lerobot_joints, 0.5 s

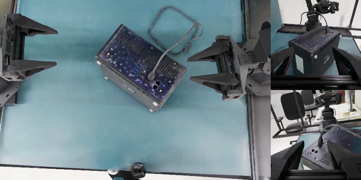R joints 31 -38 67 47 -42 -32, -69 -156 283, -1 100 4, 99 2 -16, 41. L joints -1 -55 68 -2 -9 2, -5 177 295, -1 -100 -6, -100 1 2, 73. Camera -221 -12 819, 20 -1 -98, -4 -100 0
{"right_j1.pos": 31.2, "right_j2.pos": -38.3, "right_j3.pos": 67.5, "right_j4.pos": 46.8, "right_j5.pos": -42.4, "right_j6.pos": -31.7, "right_grip.pos": 57, "left_j1.pos": -1.3, "left_j2.pos": -54.9, "left_j3.pos": 67.7, "left_j4.pos": -2.1, "left_j5.pos": -9.0, "left_j6.pos": 1.5, "left_grip.pos": 100}

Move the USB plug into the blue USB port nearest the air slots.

{"right_j1.pos": 42.4, "right_j2.pos": -25.5, "right_j3.pos": 59.0, "right_j4.pos": 65.3, "right_j5.pos": -56.1, "right_j6.pos": -42.1, "right_grip.pos": 54, "left_j1.pos": -1.3, "left_j2.pos": -54.9, "left_j3.pos": 67.7, "left_j4.pos": -2.1, "left_j5.pos": -9.0, "left_j6.pos": 1.5, "left_grip.pos": 100}
